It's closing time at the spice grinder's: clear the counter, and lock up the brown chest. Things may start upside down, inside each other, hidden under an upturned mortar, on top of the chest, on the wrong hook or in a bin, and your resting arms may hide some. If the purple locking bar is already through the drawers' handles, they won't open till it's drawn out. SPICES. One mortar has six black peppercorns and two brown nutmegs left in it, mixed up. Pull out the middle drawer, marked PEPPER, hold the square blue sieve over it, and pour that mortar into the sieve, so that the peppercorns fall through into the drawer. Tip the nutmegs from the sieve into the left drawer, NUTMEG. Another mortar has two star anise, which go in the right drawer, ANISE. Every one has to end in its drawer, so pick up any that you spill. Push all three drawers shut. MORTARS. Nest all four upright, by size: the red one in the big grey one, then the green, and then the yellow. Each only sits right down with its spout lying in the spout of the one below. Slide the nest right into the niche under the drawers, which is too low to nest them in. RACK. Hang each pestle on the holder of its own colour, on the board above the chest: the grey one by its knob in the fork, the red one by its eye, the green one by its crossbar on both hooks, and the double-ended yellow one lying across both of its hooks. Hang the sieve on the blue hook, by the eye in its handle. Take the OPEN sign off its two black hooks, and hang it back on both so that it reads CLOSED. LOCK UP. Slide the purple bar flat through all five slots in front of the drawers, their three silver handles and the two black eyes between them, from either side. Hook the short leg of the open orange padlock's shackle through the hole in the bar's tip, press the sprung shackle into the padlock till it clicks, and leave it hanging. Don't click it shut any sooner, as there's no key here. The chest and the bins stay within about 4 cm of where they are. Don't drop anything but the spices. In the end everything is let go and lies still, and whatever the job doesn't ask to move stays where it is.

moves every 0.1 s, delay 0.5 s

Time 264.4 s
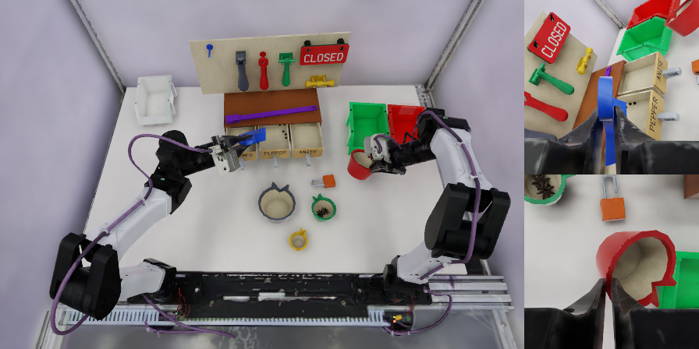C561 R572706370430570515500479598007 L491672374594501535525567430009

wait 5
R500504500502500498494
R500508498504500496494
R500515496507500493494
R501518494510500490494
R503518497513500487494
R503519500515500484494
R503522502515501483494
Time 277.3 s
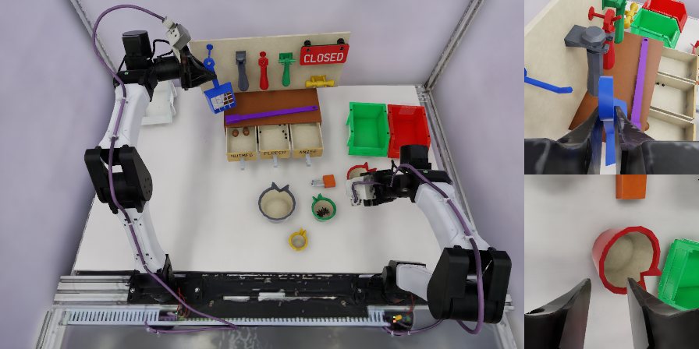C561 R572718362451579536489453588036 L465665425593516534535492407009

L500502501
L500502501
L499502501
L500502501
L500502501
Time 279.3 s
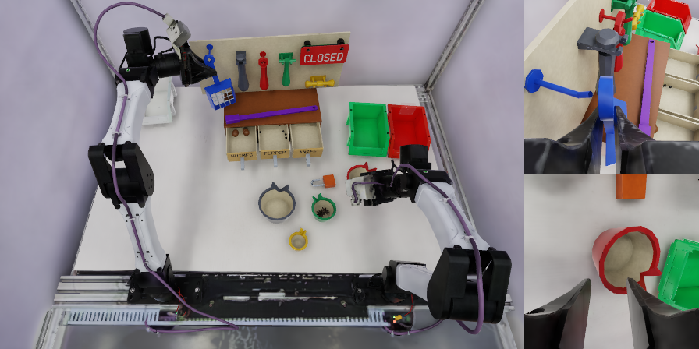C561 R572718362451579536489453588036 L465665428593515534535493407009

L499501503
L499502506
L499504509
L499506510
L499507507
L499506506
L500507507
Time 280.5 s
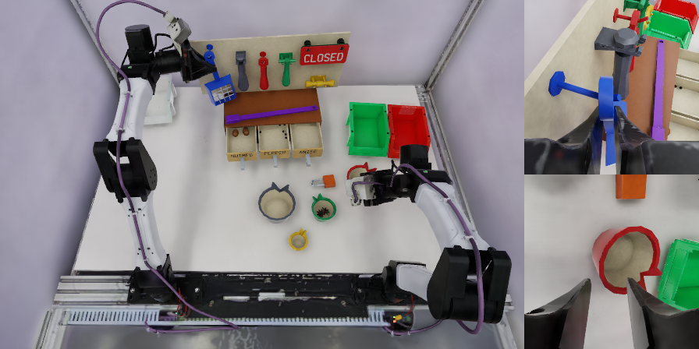C561 R572718362451579536489453588036 L464667433593515534535494407009

L500502500
L500502500
L500502500
L500502500
L500502500
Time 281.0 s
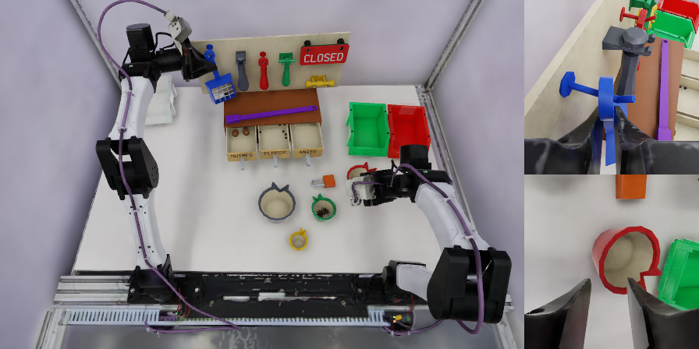C561 R572718362451579536489453588036 L464667435593515534535494407009

L500502500
L500502500
L500502500
hold
L500502500
R502498497496499497500 L500502500499500500520
R504495494493498494500 L500502500499500500520
R506492496490497491500 L500502500499500500518
R508489498489497489500
R508492498488496487500
R507496496487496486500 L500499502
R507501494487496486500 L494498500
R508503494488496486500 L489497497
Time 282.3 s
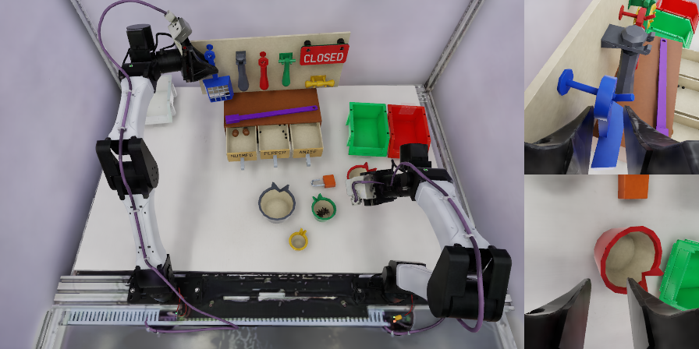C561 R572717362451580534488455589036 L464668435593515534535493407027

R508507493489496487500 L479497493
R507508493490496487500 L471496489
R505512495493497490500 L466497482500495503500
R504516497495498492500 L466497476497491505500
R505512498497499494500 L473497468496488507500
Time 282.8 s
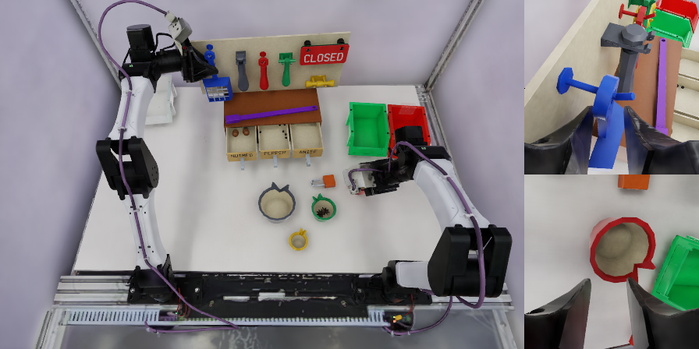C561 R573714365459588524480466592036 L464668435593515534535492407027

R504509498498499495500 L478492466497486509500
R503508496498499496500 L481494465498485510500
R503507495498499496500 L482499466498485510500
R502507494497499496500 L482506466496484510500
R502507494497499496500 L482510466496484510500
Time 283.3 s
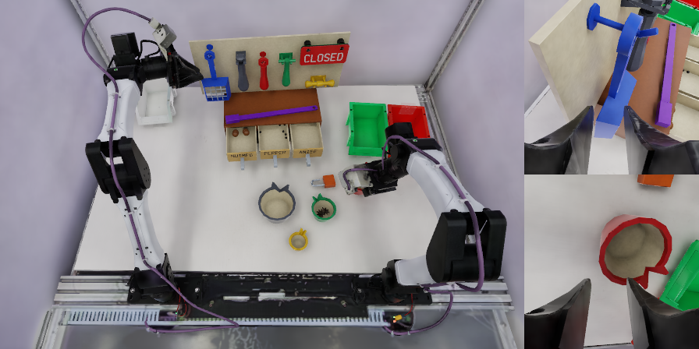C561 R574717364466593515475476594036 L452672433589520540543487411027

R502507494497499497500 L483512463496483511500
R502505495498500498500 L483512460496483511500
R502503497 L484511459496482511500
L484511460496482510500
L487510468496485508500
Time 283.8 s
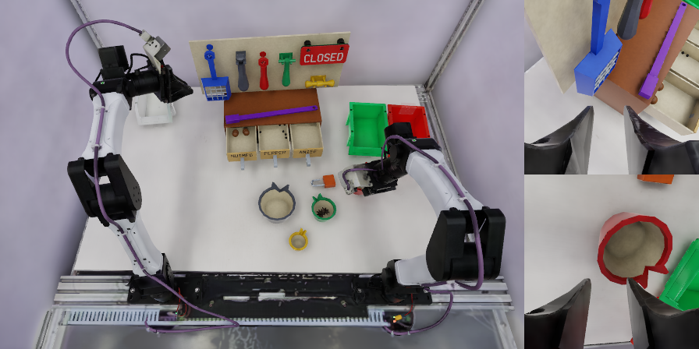C561 R575718365468593515474476593036 L446673419578532553559485421027

L488513468495485508500
L488516466494485508500
L490519464493485507500
L489517461493484508500
L490516462493485508500
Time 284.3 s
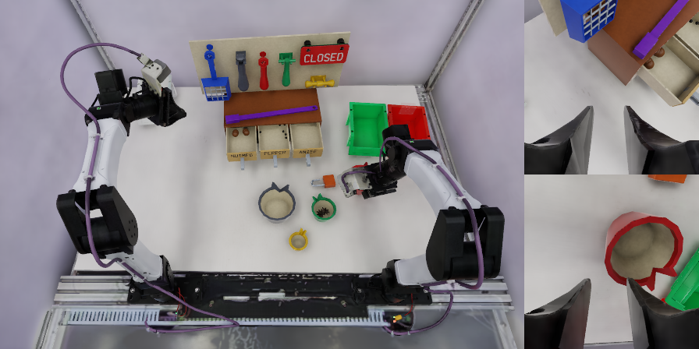C561 R575719364470594513473478594036 L441679405564545562574487434027

L493515470494488506500
L493516473493489506500
L493516477493490505500
L495515479494492505500
L495513480495493504500
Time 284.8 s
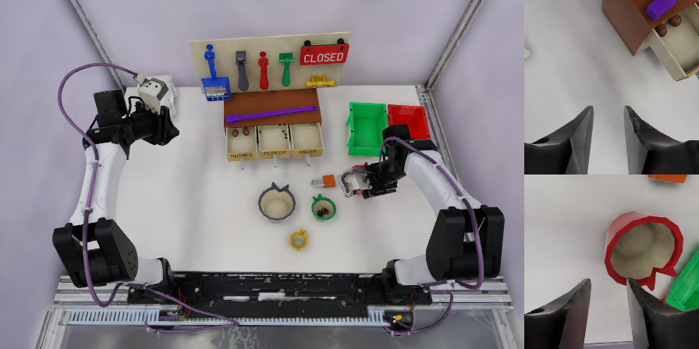C561 R575719364470595513473478594036 L436684391545556569587491451027

L496510482496494504500
L496510484496494503500
L498509487497495503500
L498509488497496503500
L498509488497496503500
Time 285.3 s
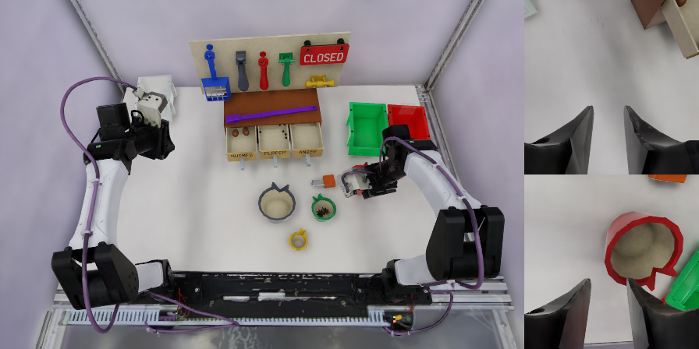C561 R575719364470595513473478594036 L433687382532564570593494463027

L498509488497496503500
L498509488497496502500
L500508490498498502500
L501506493
L502505495
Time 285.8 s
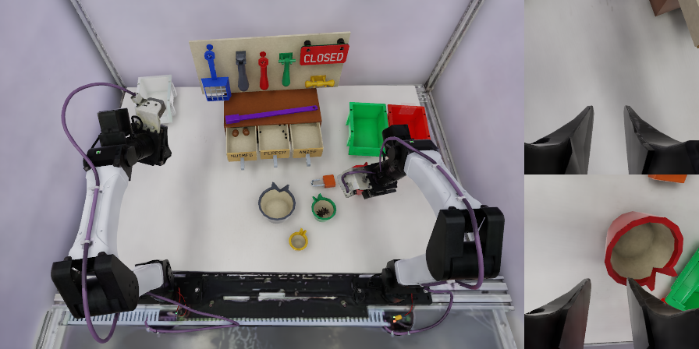C561 R575719364470595513473478594036 L431689378524568569595496470027

L502505496
L503504496
L503504496
L503503497
L502501499
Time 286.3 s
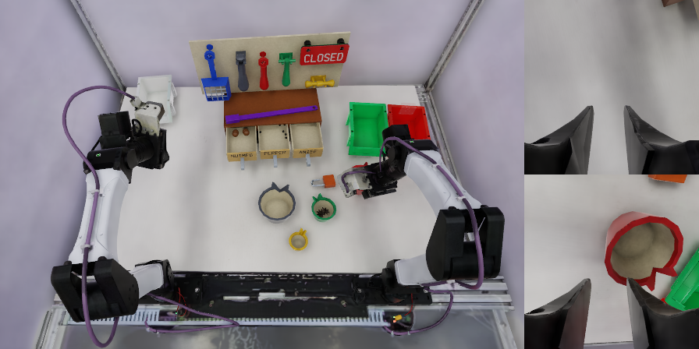C561 R575719364470595513473478594036 L429690376520570568597498474027

hold
hold
L500499502
L500499502
L500499502
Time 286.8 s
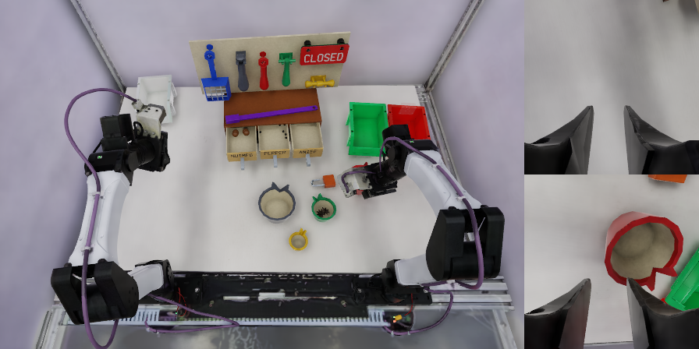C561 R575719364470595513473478594036 L430691374520571567596498474027

hold
hold
hold
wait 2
R498507502
R497513503500499500500
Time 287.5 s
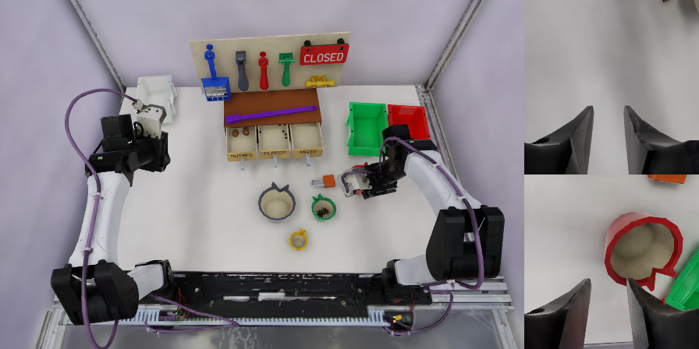C561 R575719364470594513473478594036 L430691375520571568596498474027

R497515502
R498519501
R498520500
R498520501
R498516500
R499514500
R499515500
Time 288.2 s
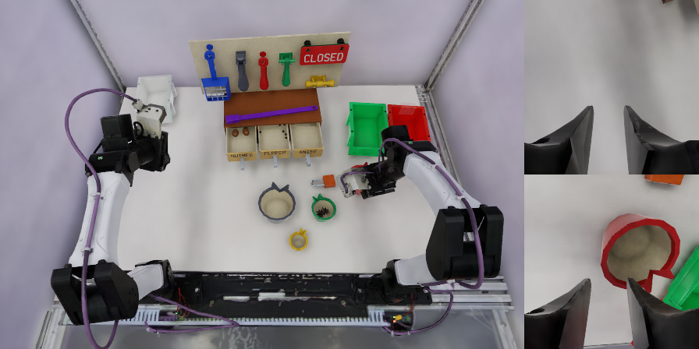C561 R575720365470594515473477593036 L430691375520571568596498474027

R499517499
R499519498497499500500
R499515498
R499511498
R499509498
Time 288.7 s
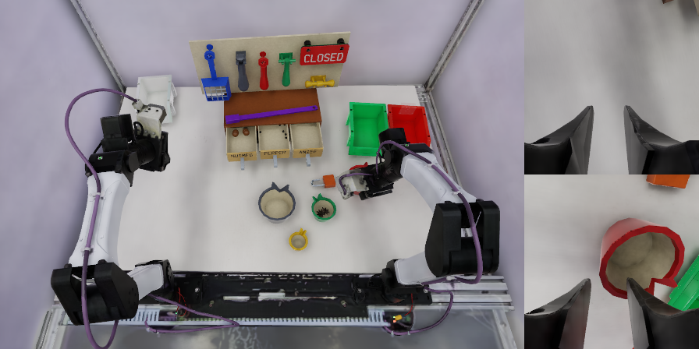C561 R574724366470594515472476593036 L430691375520571568596498474027

R499508497
R499509496
R499509496
R499508496
R499505497
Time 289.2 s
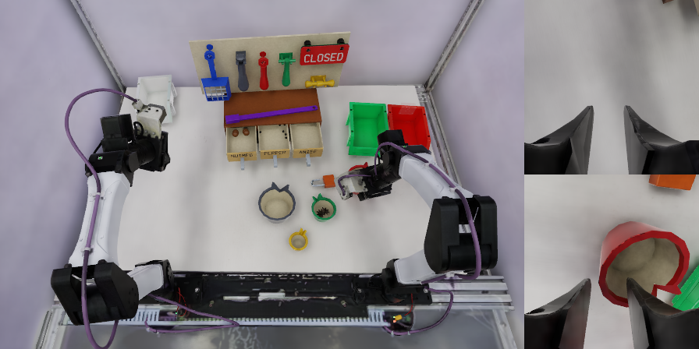C561 R574727366470594515473476593036 L430691375520571568596498474027

hold
hold
hold
R500500500500500500464
R501500500500500500464
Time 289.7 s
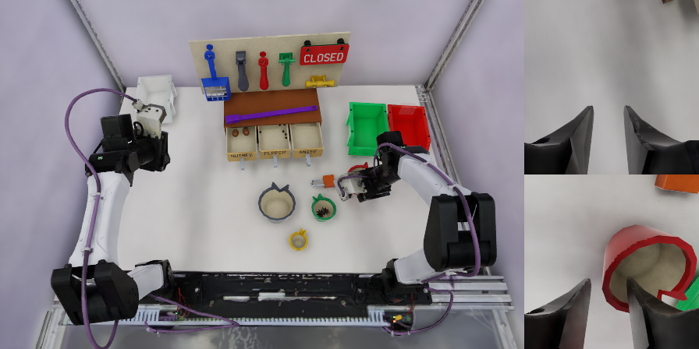C561 R574729366469594513472478594036 L430691375520571568596498474027

R501500500500500500478
R501499500500501500493
R501500500500501499493
R501499500500501500493
R501494500
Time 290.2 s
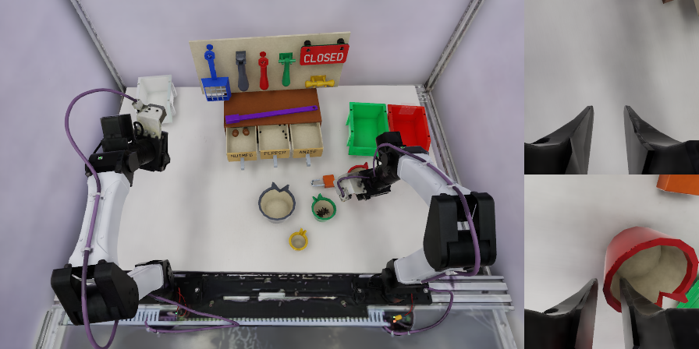C561 R574729365469594513472478593015 L430691375520571568596498474027

R501488500
R501479500
R501470501
R494459497501498500493
R486451497504496501493
R472446495506494501493
R462445491506493502493
R458452488504494502493
R459459488503496502493
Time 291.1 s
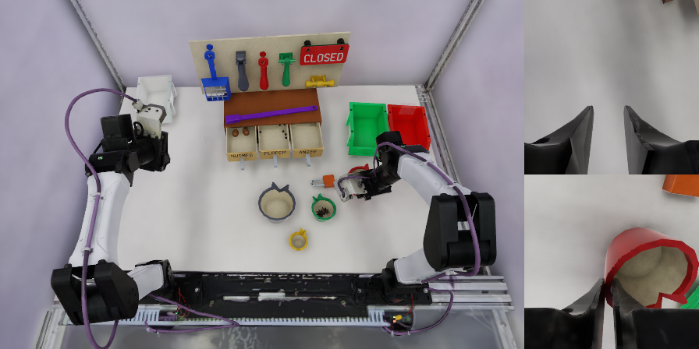C561 R574728364470595509472482594008 L430691375520571568596498474027

R466466491503499502493
R466469493504499502493
R464468495505499502493
R466468498506500502493
R464470499507499502493
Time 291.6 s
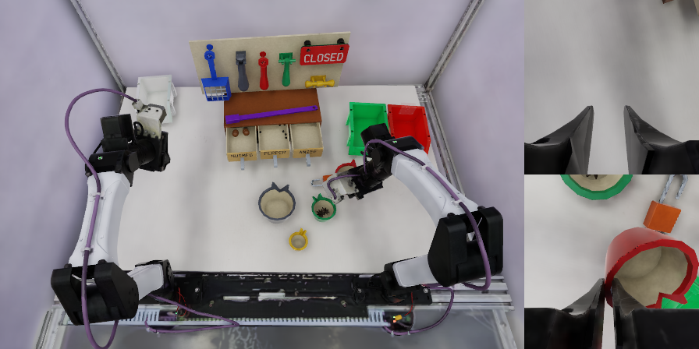C561 R562715359468594506460481589008 L430691375520571568596498474027

R463473499506499501493
R463476500506499501493
R460479501506498501493
R459482502505498502493
R463483504506499502493
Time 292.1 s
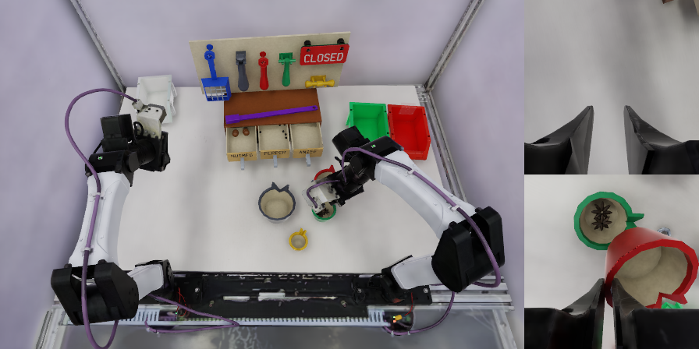C561 R547710352467594500452483586008 L430691375520571568596498474027

R461484506506498503493
R460484507507497503493
R467484510508498504493
R467486511508497505493
R471487512508497505493
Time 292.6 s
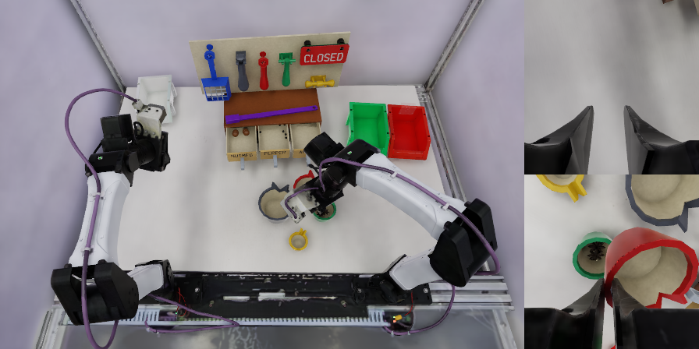C561 R533708347468595496443484581008 L430691375520571568596498474027

R472487513508498505493
R472489513508497505493
R475489514508496505493
R477489514508496505493
R480487515508497506493
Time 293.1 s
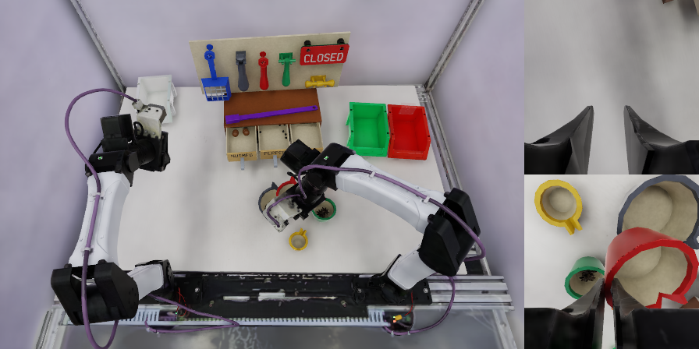C561 R523709344471595493436486576008 L430691375520571568596498474027

R483487515508498506493
R485488516508499506493
R486491515508499506493
R487494514508499506493
R488495513507499505493
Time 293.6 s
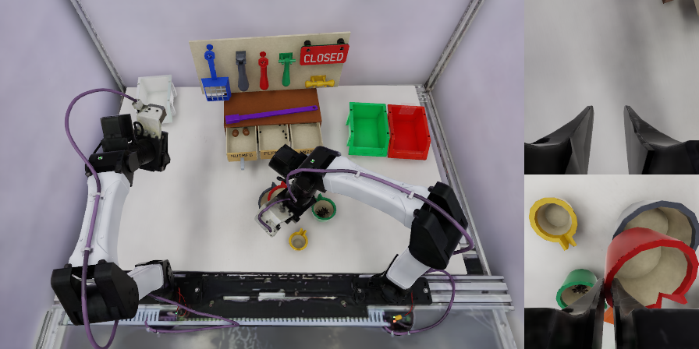C561 R518712343472596490432488572008 L430691375520571568596498474027

R491495511506499504493
R492494510506500503493
R493494510506500503493
R493494510506500503493
R494494509505500503493
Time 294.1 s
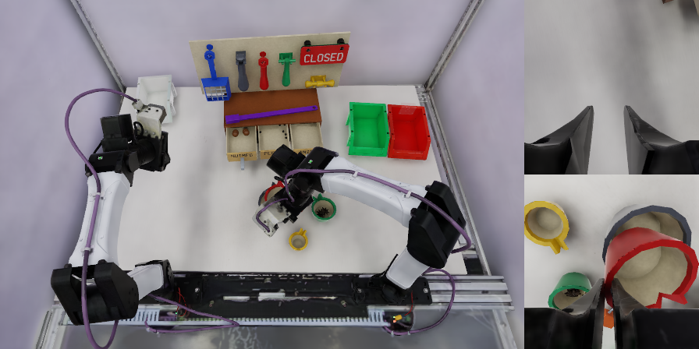C561 R516712344471595491432485572008 L430691375520571568596498474027

R494494508505500503493
R496494506504500502493
R497495504503500502493
R498496503
R499496501
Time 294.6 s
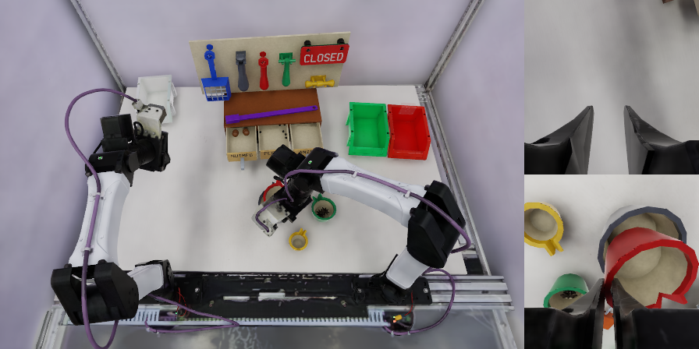C561 R515713345469595493432484571008 L430691375520571568596498474027

R500496501
R500496500
R500496500
R500496500
R500497500
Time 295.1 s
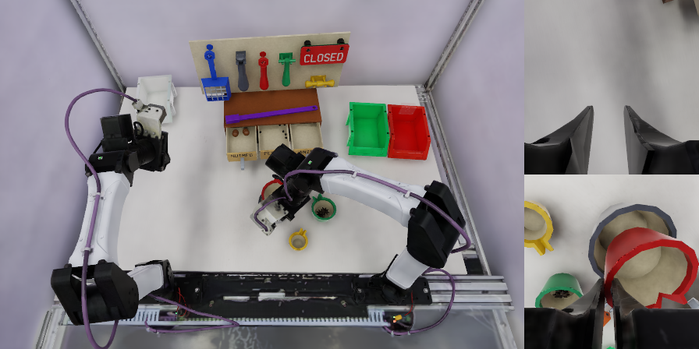C561 R514712347468595496432480571008 L430691375520571568596498474027

R500497500
R500497500
R500497500
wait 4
R500507500
R499513499
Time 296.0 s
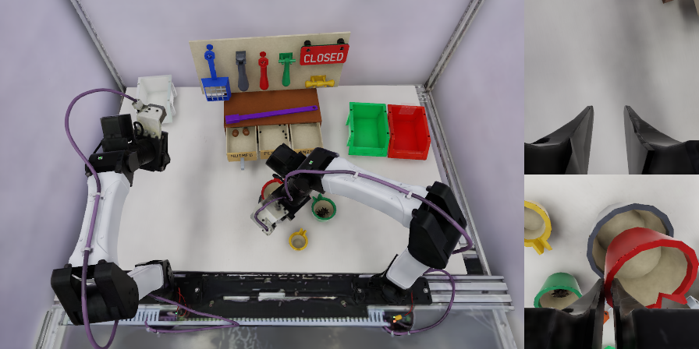C561 R514712347467594497432479570008 L430691375520571568596498474027

R499514499
R500518499
R499518499
R499519499
R499517499
R499517499
R499517499
R499515499
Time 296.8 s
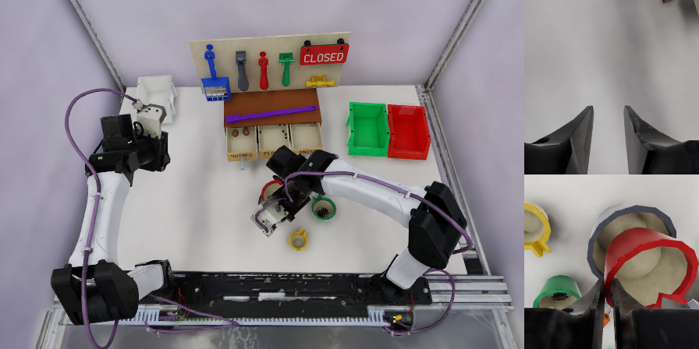C561 R514714347467594497432478570008 L430691375520571568596498474027

R499516499
R500518499
R500517498
R501516498
R500514498
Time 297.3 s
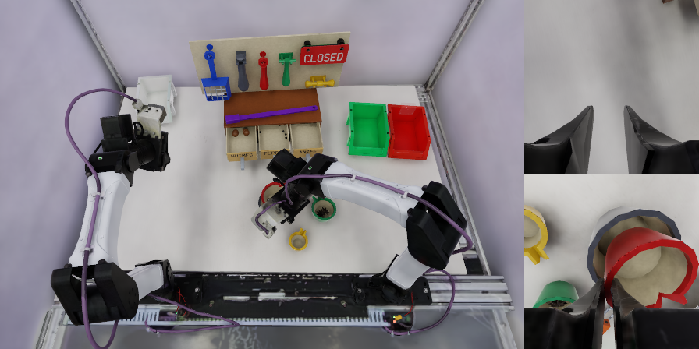C561 R513717347466594498433477570008 L430691375520571568596498474027

R500513498
R501513498
R501513497
R501512497
R501510498
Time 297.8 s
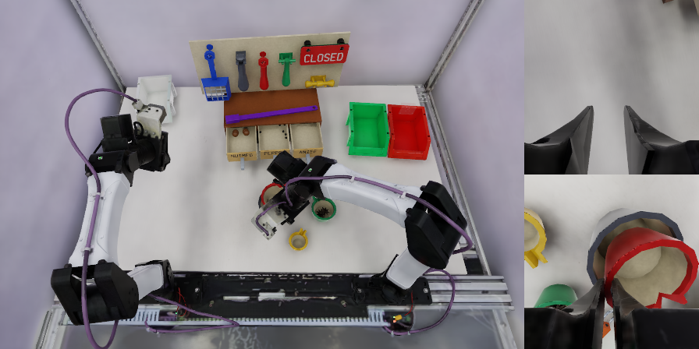C561 R513718347465594498433477570008 L430691375520571568596498474027

R500507499
R500503500
hold
hold
hold
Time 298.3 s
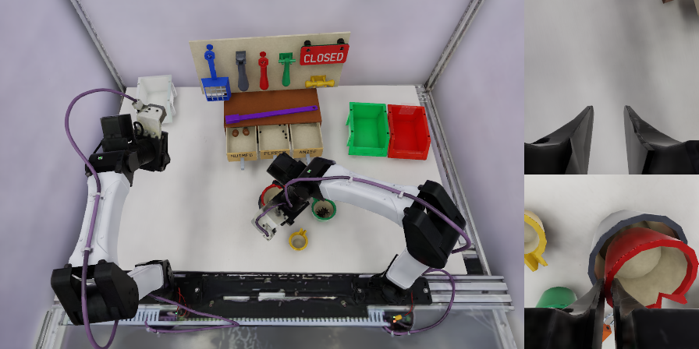C561 R513720347466594497432478570008 L430691375520571568596498474027

hold
R500499500500501500517
R500499499500501500517
R503500497500501500528
R507501494500501499514
R509496493499501499509
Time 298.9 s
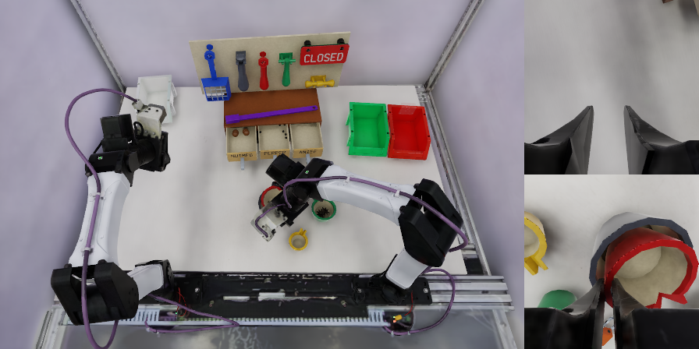C561 R513722347467594497432478570008 L430691375520571568596498474027

R510489492
R512478491
R514470489498501498500
R518467491495506502500
R520466495491510507500
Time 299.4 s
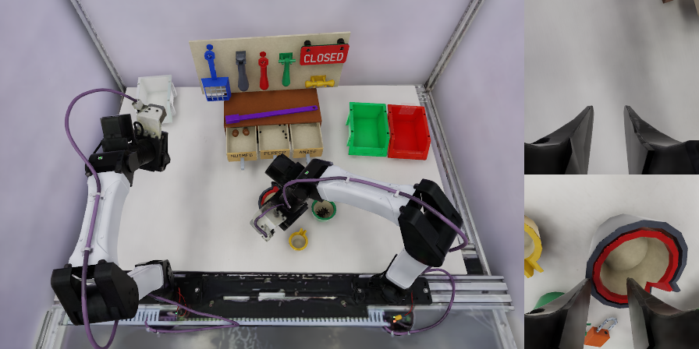C561 R512722347465594498432477570036 L430691375520571568596498474027

R531476494488515512500
R541485492485517514500
R548497486484517515500
R547506481484515515500
R532507482487511512500
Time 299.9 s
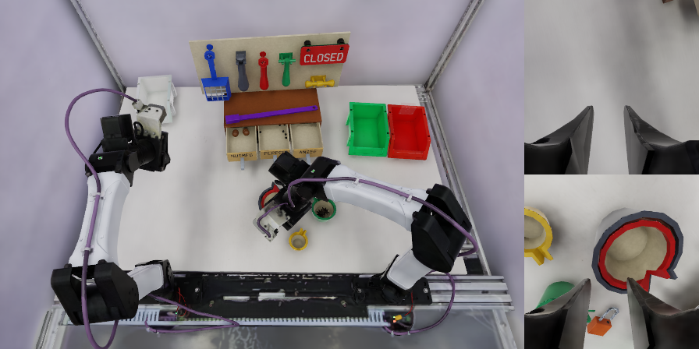C561 R514716346465594498432476570036 L430691375520571568596498474027

R525508484489509512500
R520507487491507513500
R517507488492506511500
R516506490493506511500
R511505491494505511500
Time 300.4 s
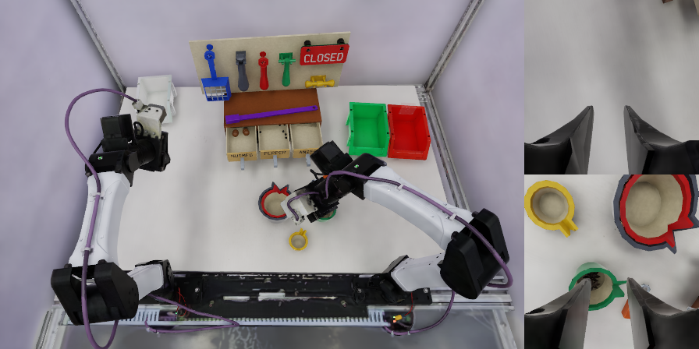C561 R531712345449586498454475585036 L430691375520571568596498474027

R508505490495503510500
R507505492495504510500
R503503493495504511500
R501503493495505511500
R500503494495506511500
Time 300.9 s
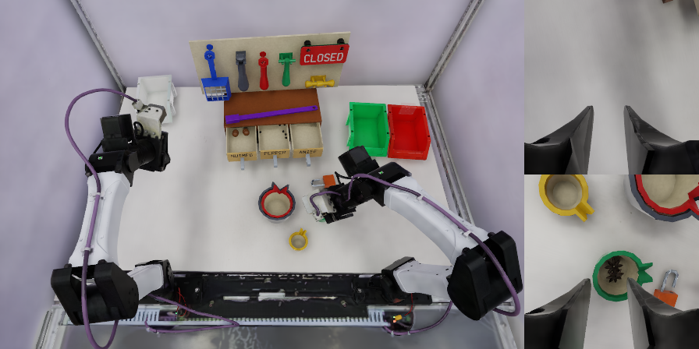C561 R539715342440580499467477592036 L430691375520571568596498474027

R497504494496503509500
R497506496495503507500
R497508497495502505500
R498510496495502504500
R499511496494502504500
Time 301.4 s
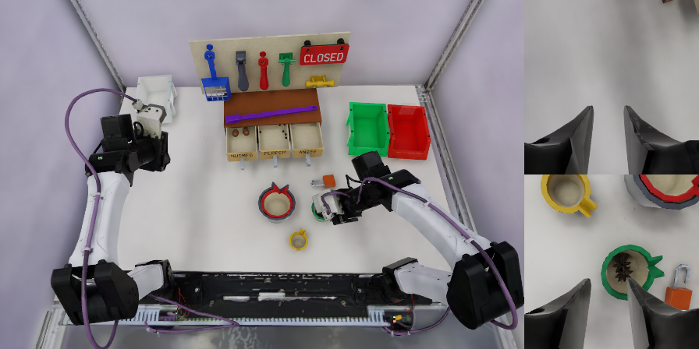C561 R542717341433574501476477594036 L430691375520571568596498474027

R500509495494502503500
R500506495494502503500
R500504494494502503500
R501504493494502503500
R501505492493501503500
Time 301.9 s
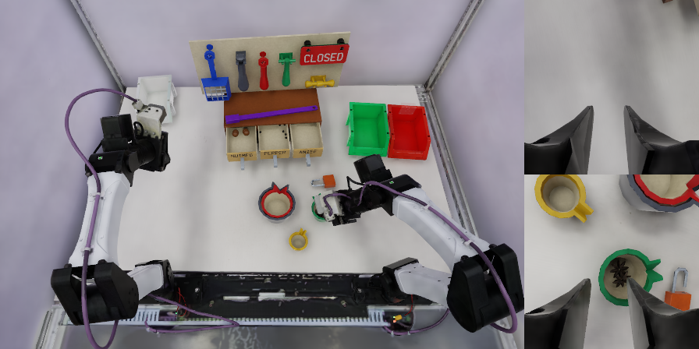C561 R541719342430571503478475594036 L430691375520571568596498474027

R501505491493501502500
R501504492494501502500
R500503493495501501500
R501502494496501500500
R501501496
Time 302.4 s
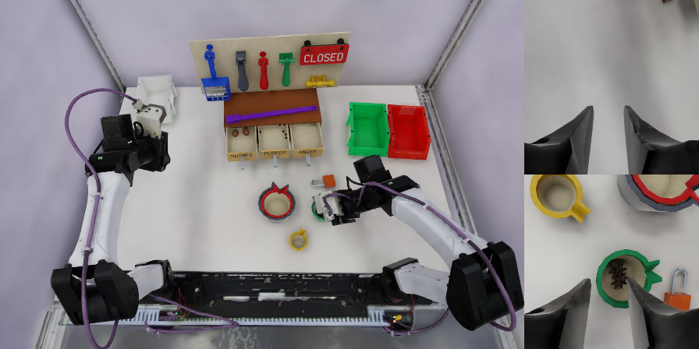C561 R541720343429570503478474594036 L430691375520571568596498474027

R501501497
hold
hold
hold
hold
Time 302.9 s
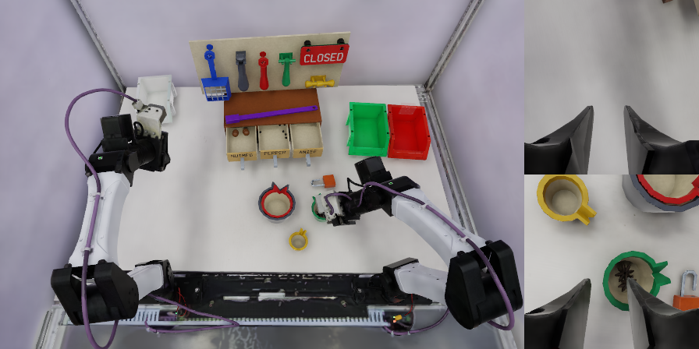C561 R541720341428569501480478596036 L430691375520571568596498474027

R500507503
R500514504
R500515504
R499514506
R498509510505500501500
R498509511505500501500
R498506510505500501500
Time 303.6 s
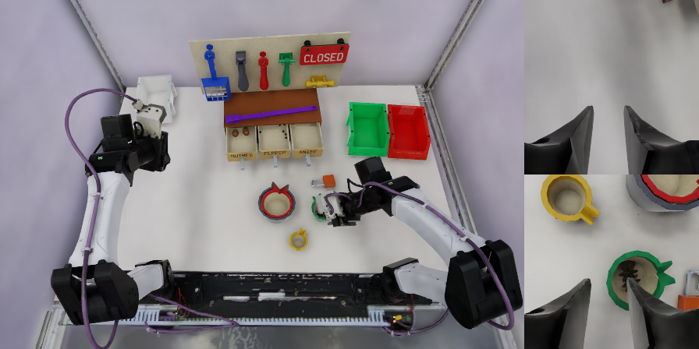C561 R541721340428569500480480596036 L430691375520571568596498474027

R498506510504500501500
R498506510505500501500
R499508509504500501500
R499509509504500501500
R499505509504500501500
